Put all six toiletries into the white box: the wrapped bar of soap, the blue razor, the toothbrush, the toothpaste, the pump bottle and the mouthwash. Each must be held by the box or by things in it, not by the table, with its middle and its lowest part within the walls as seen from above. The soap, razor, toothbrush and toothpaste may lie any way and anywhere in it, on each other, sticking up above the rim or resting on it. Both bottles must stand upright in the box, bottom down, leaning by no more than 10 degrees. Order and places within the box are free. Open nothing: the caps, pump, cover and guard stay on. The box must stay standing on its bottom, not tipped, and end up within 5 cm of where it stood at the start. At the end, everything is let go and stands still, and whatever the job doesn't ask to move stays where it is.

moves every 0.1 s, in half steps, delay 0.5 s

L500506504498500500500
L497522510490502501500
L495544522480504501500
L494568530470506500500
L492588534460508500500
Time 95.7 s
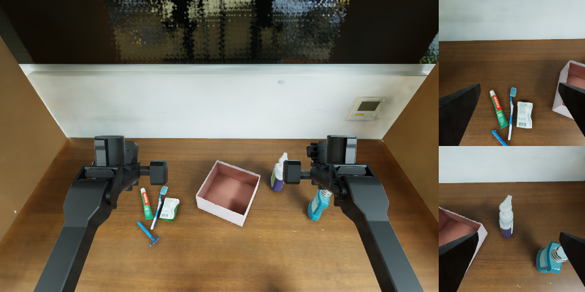C547 R568633351504567574600499496087 L444630351500564576600501499087

L490602533456510496500
L487614529452510493500
L487622521449510491500
L487624515451510489500
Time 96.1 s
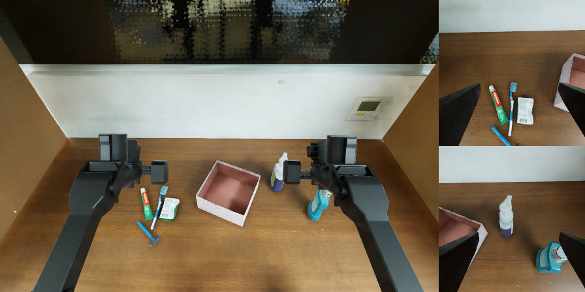C547 R568633351504567574600499496086 L443637354501572570600501498087

L486620505453510486500
L488612497455508484500
L492598492461506484500
L493580490469504486500
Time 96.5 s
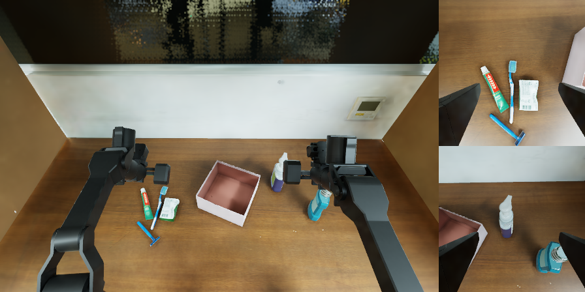C547 R568633351504567574600499496086 L441659359507590543600496492087

L496558492477502489500
L498534494488500493500
L496512500
hold
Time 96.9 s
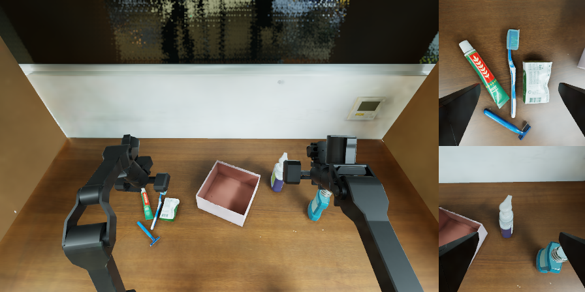C547 R568633351504567574600499496086 L439683359518598511598483489087

hold
hold
hold
L504510502502502500460
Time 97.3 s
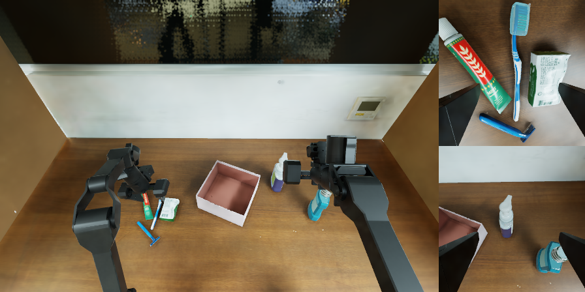C547 R568633351504567574600499496086 L438694357525597496596475491087

L508520502500502500460
L508526500500500500460
L508524500500500502472
L508520500500500502494
L506518500
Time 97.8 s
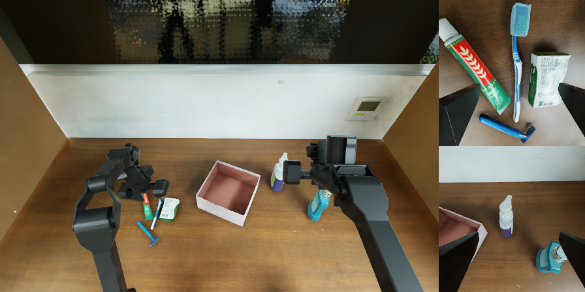C547 R568633351504567574600499496086 L438694357525597497596474491079

L504518500
L504518498
L504516498
L502514500
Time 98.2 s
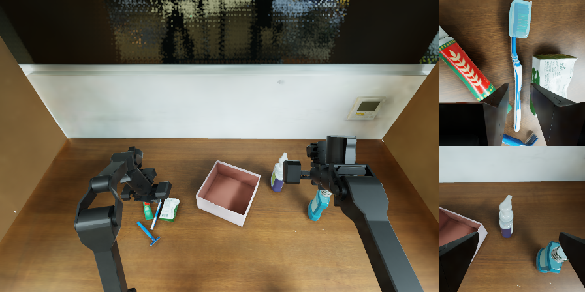C547 R568633351504567574600499496086 L440698358525597497596475490022

L502512500
L502512498
L502510498
L502510500
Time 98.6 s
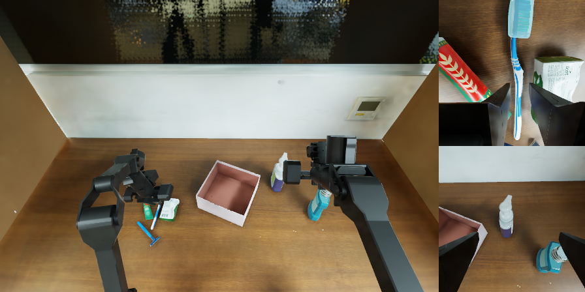C547 R568633351504567574600499496086 L440702357525597497596475490020

L502508500
L500506498498500500480
L500502498500500500480
L500502498500500500492
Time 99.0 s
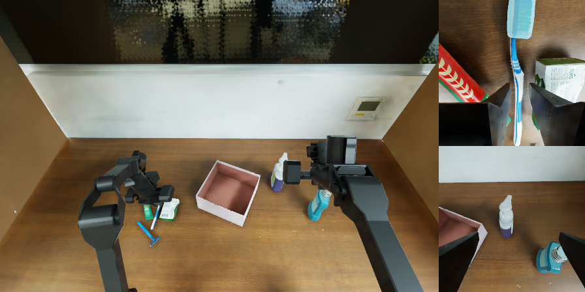C547 R568633351504567574600499496086 L441704357525597497596475490020

L500500500500500500493
L500500500500500500493
L500502500500500500493
L500490498
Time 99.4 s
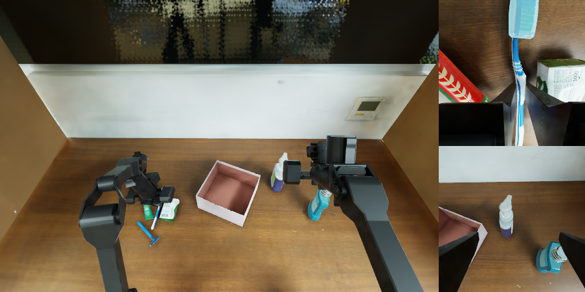C547 R568633351504567574600499496086 L441705357525597497596475490008

L500478498
L500480500
L500492502
hold
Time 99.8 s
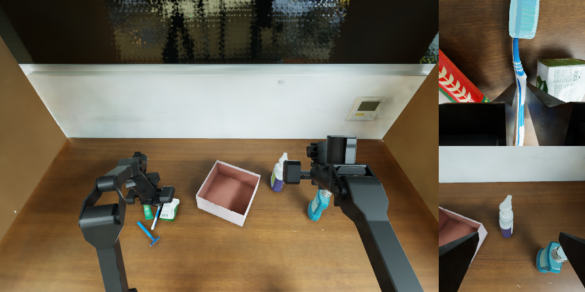C547 R568633351504567574600499496086 L441705357525597497596475490008

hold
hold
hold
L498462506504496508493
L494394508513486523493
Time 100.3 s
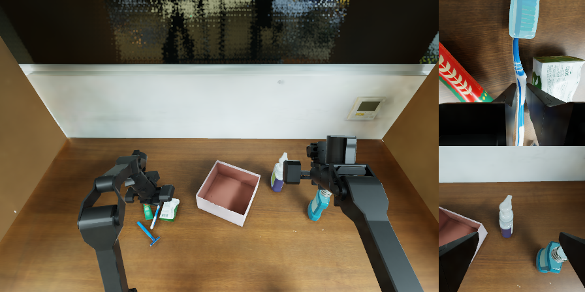C547 R568633351504567574600499496086 L441702357525597497596475490008

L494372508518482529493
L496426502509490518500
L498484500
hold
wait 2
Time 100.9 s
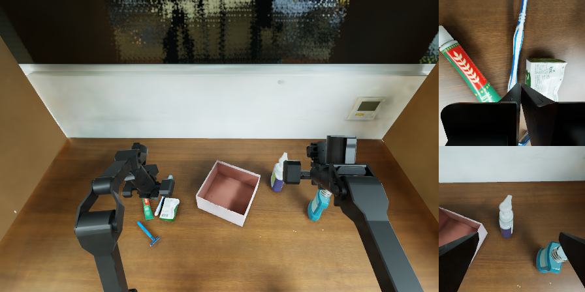C547 R568633351504567574600499496086 L441690359515599503599485494000

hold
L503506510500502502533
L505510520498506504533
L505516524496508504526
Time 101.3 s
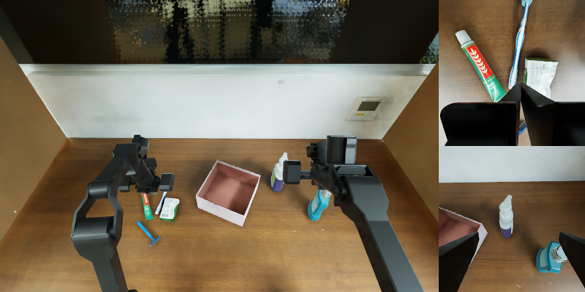C547 R568633351504567574600499496086 L440684359510599506599490496000

L503514522498506506500
L503510512
L503508512498502502500
L503510514498504502500
L503510516498506504500
L505510514498506504500
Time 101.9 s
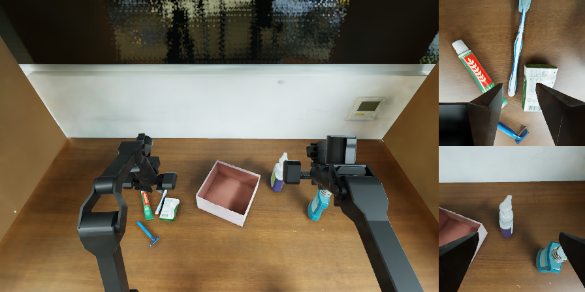C547 R568633351504567574600499496086 L441687362508600504599492493035

L503510514498504504500
L503508512
L500504508498502502500
L502506508
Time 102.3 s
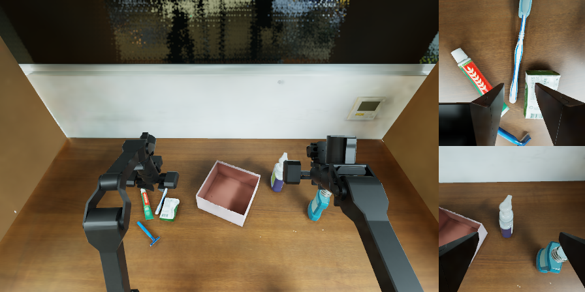C547 R568633351504567574600499496086 L442689365506600503599494490033

L502506508498504502500
L500506508
L500506508500504502500
L500504508
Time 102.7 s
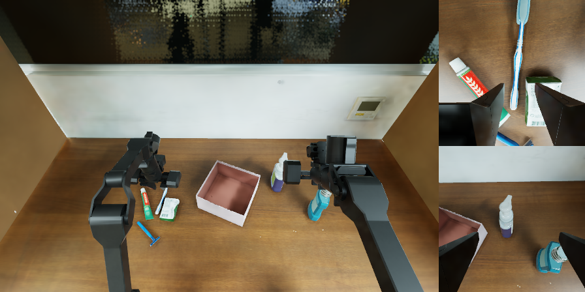C547 R568633351504567574600499496086 L443690368504600502599496488033

L498504506498502502500
L500504508
L500506506498502504500
L500506508
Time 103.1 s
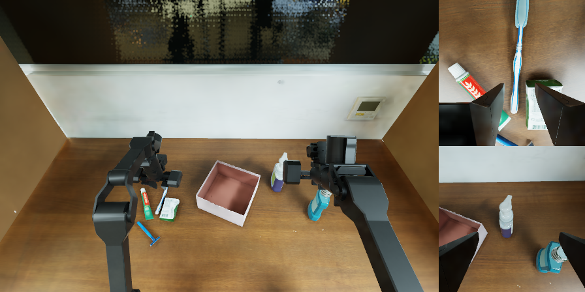C547 R568633351504567574600499496086 L443691369503600501599497486033

L502504508500504502500
L502504508
L500506506498502502500
L500502506
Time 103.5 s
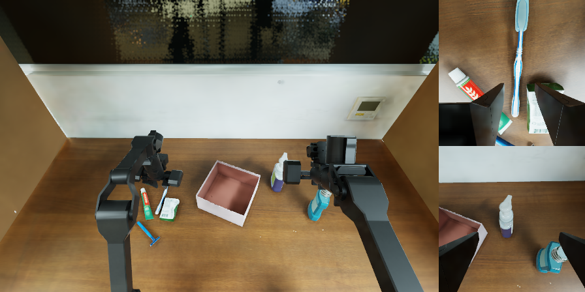C547 R568633351504567574600499496086 L443692371502600500599498484033

hold
hold
hold
hold
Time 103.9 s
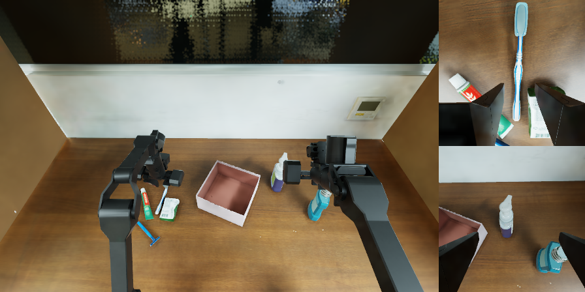C547 R568633351504567574600499496086 L444693372501600500598499482033

hold
hold
hold
L500514496
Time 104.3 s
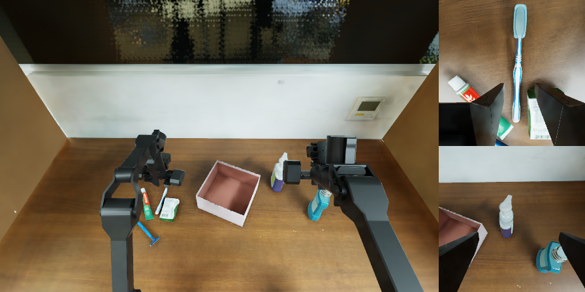C547 R568633351504567574600499496086 L444694373500600499598500482033

L500524498
L500528496500502500500
L500524496
L500522496
L500520498
L500516500
L500516500
L500516498
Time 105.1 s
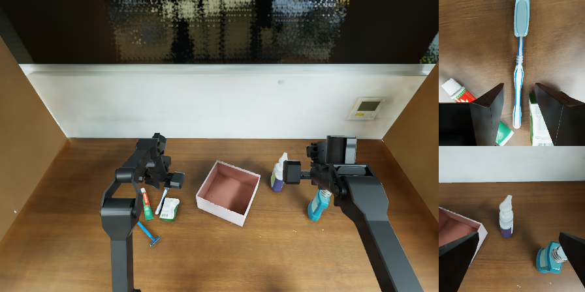C547 R568633351504567574600499496086 L444698372500600499598500481033

L500514498
L500512500
L500512500
L498512498
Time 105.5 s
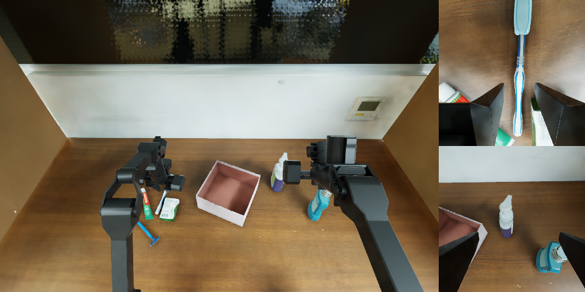C547 R568633351504567574600499496086 L444701372500600499598500481033

L500512498
L498510498
L500508498
L500504498498502500467
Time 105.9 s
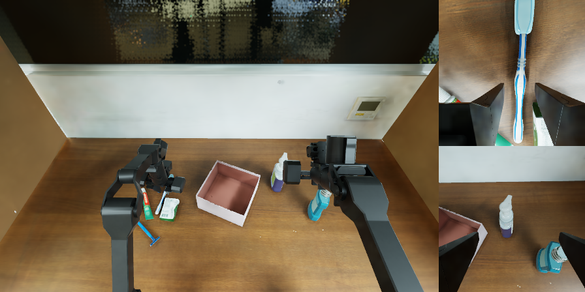C547 R568633351504567574600499496086 L444704372500600499598500481033

L500500500498502500467
L500502500500500500482
L500502498500500500492
L500500498500500500492
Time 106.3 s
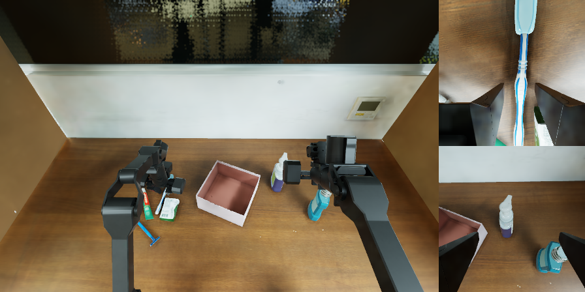C547 R568633351504567574600499496086 L444706371500600499598500481033

L500500500500500500492
L500488500
L500476498
L500482500
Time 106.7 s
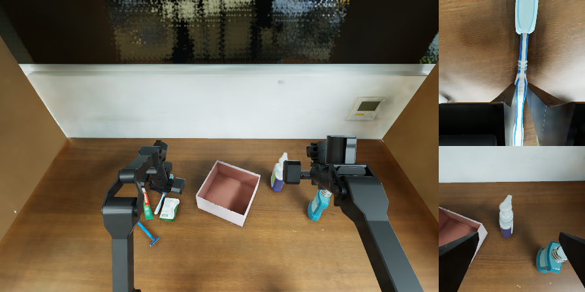C547 R568633351504567574600499496086 L444706372500600499598500480009

L502494500
L500500502
hold
hold
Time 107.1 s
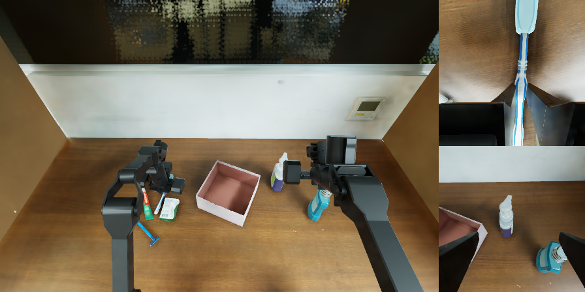C547 R568633351504567574600499496086 L444705371500600499598500480009

hold
hold
hold
hold
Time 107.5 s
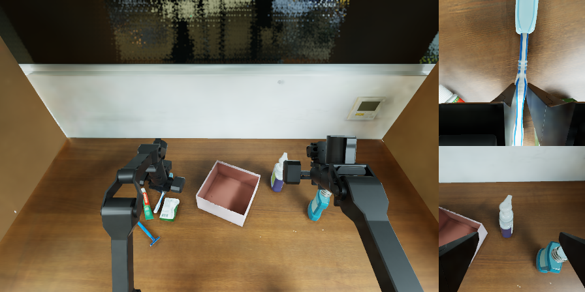C547 R568633351504567574600499496086 L444703371500600499598500480009

L500464506502510502492
L499400510506530506492
L498382508508536506492
L498432500504520504492
L500486500
L500506500
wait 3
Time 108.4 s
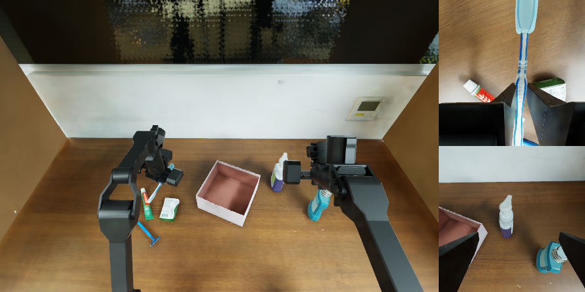C547 R568633351504567574600499496086 L444687373498600503593503464009

L514498503500504500492
L557490511504516504492
L611482518510530505492
L657476518514542505492
L685468508518546505492
L692468490518546505492
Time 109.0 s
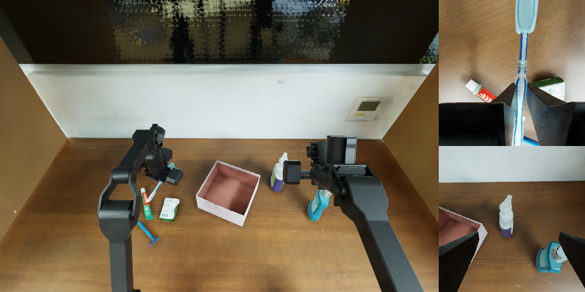C547 R568633351504567574600499496086 L444686373498600503593503463009

L679468477518544503492
L645472470514536499492
L589484479508522500492
L534492490504508500492
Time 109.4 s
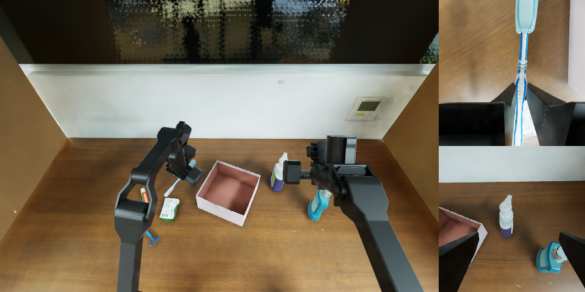C547 R568633351504567574600499496086 L468683376496599511583509445009

L504498500
hold
hold
hold
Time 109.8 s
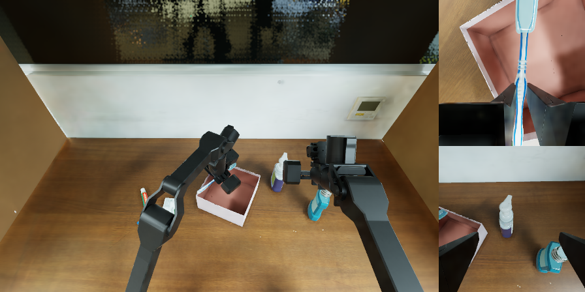C547 R568633351504567574600499496086 L501677371500597522564517425009

hold
hold
hold
hold
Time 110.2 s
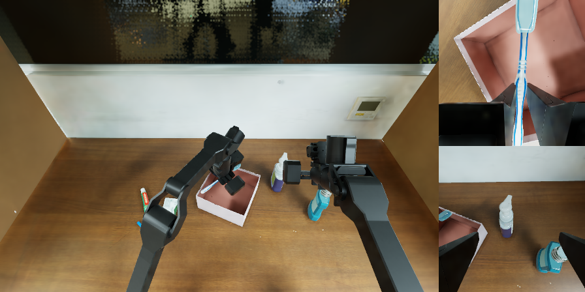C547 R568633351504567574600499496086 L503677371500597523563518424009

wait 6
L500550508494500502492
L501646514484500509492
L497674510482500509492
L496604502488500507492
L498522500
L500492504
hold
hold
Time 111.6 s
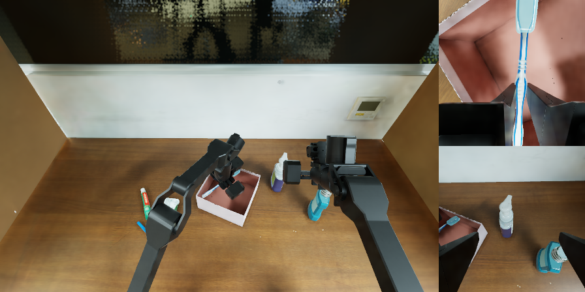C547 R568633351504567574600499496086 L502693372497598518562516423009

hold
hold
hold
hold
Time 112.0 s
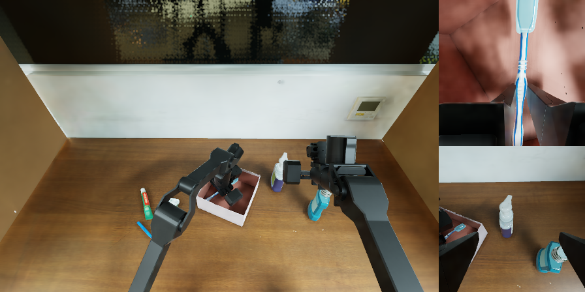C547 R568633351504567574600499496086 L502701372495599515562515423009

hold
L500498500500500500514
L500496500500500500514
L500496500500500500513
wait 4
L492482496500492498500
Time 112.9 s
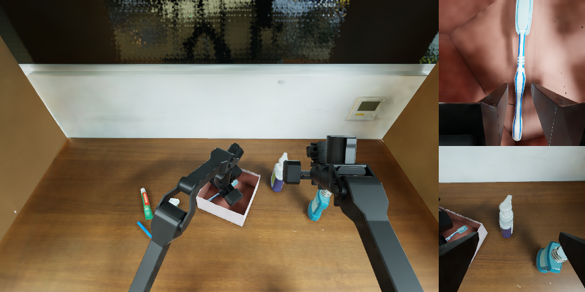C547 R568633351504567574600499496086 L502701372495599515562515423023

L465440484500474496500
L436396465498454494500
L419374450498442494500
L423386442498446494500
L446424455498462496500
L477470481498484498500
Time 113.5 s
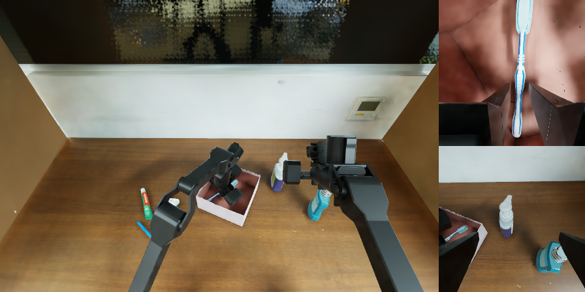C547 R568633351504567574600499496086 L501698371495599514564514425020

L496496494
hold
hold
hold
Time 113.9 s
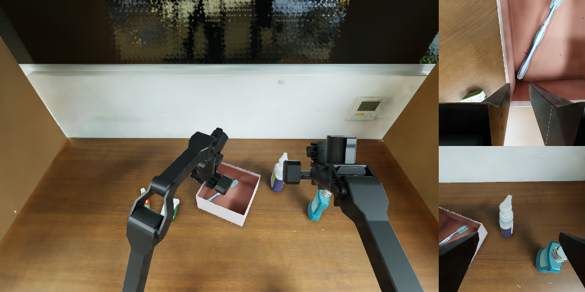C547 R568633351504567574600499496086 L487675363493599512587511453020

hold
hold
hold
hold
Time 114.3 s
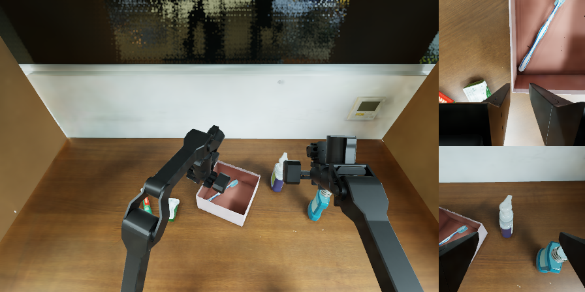C547 R568633351504567574600499496086 L485673361493599511589511456020

L494502500500496500500
L474508497500486498500
L448514495498470496500
L425518490498456494500
L409524481498444494500
L396530467498436492500
L392536456498430492500
L393540444498428492500
L398542433498428492500
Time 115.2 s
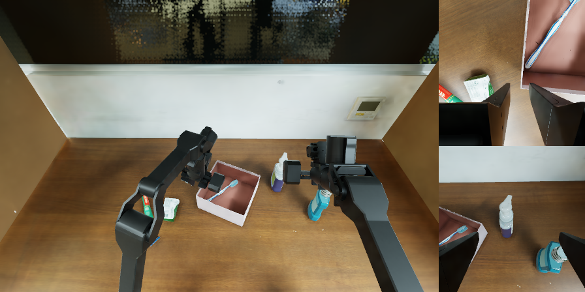C547 R568633351504567574600499496086 L478675360494599509595509469020

L408544427497428490500
L424544422498432492500
L438538427498440494500
L455532436498450494500
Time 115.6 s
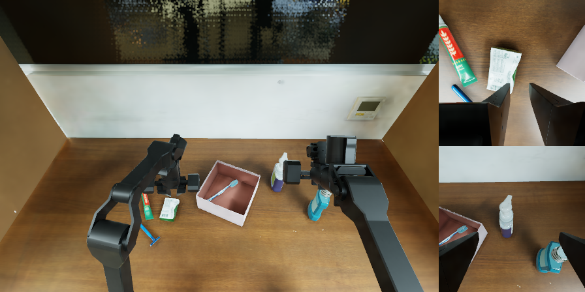C547 R568633351504567574600499496086 L457681353494600504599505513020

L467526450498462496500
L482516469500478498500
L495506488500492500500
hold
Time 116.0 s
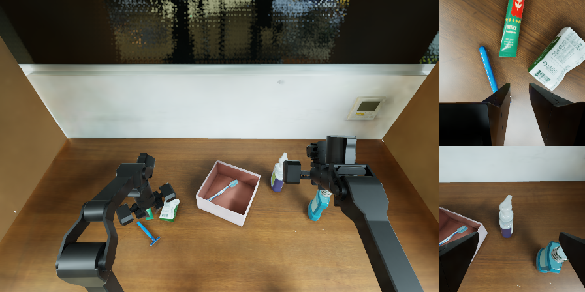C547 R568633351504567574600499496086 L439689339498600501581502559020

hold
hold
hold
L500512502502500500513
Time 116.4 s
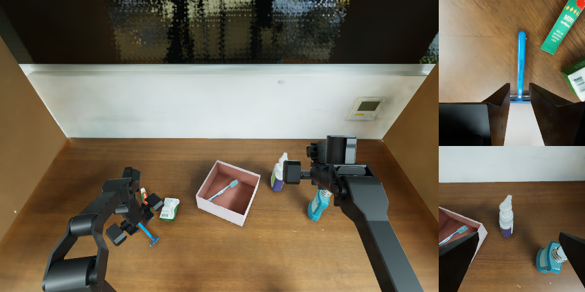C547 R568633351504567574600499496086 L433693330500600499566501576020

L502524502500500500513
L502528504500500498505
L502526502
L502522502
L502520500
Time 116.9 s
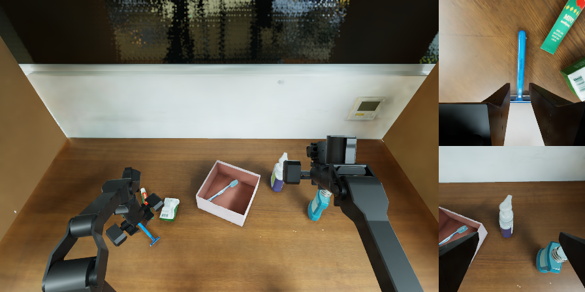C547 R568633351504567574600499496086 L434693330500600500566501576024

L500518500
L500516500
L500516500
L500514500
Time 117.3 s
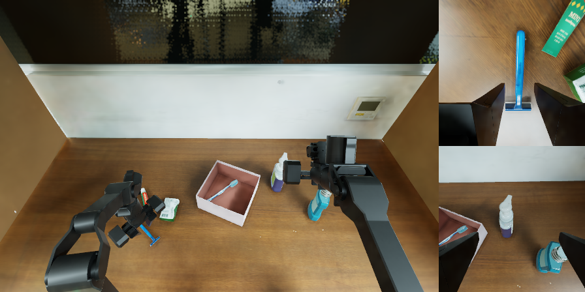C547 R568633351504567574600499496086 L434698330500600500566500575032

L500512498
L500512498
L502510500
L500510500
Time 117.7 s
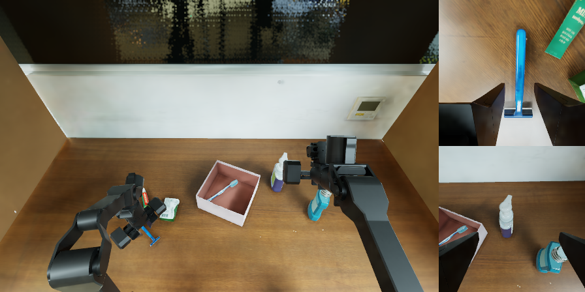C547 R568633351504567574600499496086 L434701331500600500566500575032

L500510500
L500508498
L502504498500502500468
L500502498500502500468
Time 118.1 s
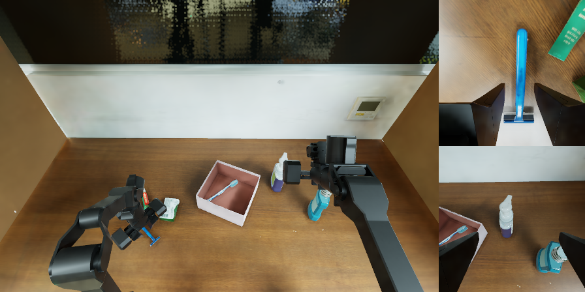C547 R568633351504567574600499496086 L434703331500600500566500575032

L500500498500502500482
L500500498500500500494
L500502500500500500494
L502502498498500500494
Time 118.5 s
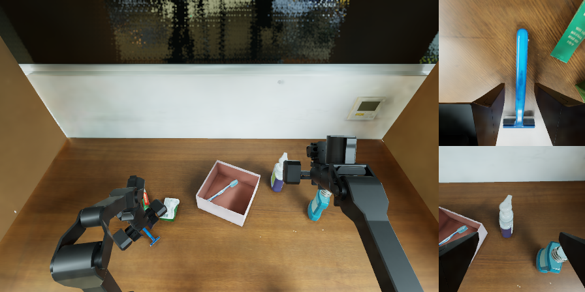C547 R568633351504567574600499496086 L434705331500600500566500575025

L500488498
L502476500
L500482500
L498492502
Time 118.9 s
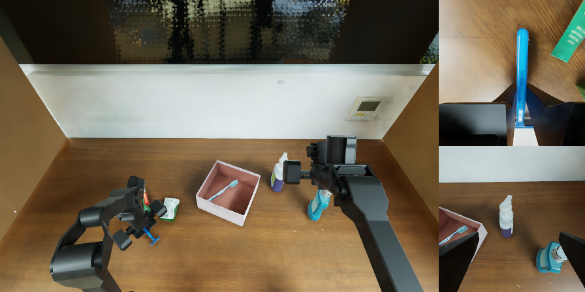C547 R568633351504567574600499496086 L434705331500600500566500575007

hold
hold
hold
hold
L500486504
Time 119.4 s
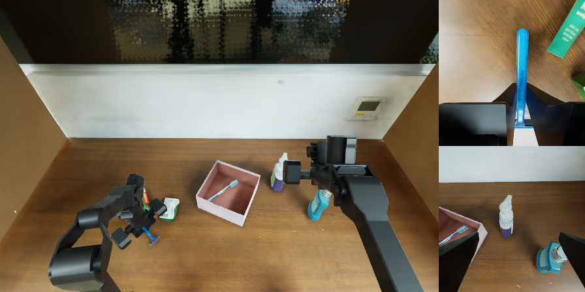C547 R568633351504567574600499496086 L434702330500600499566500575007

L496454506
L494426506
L496432502
L498468498
L498492500
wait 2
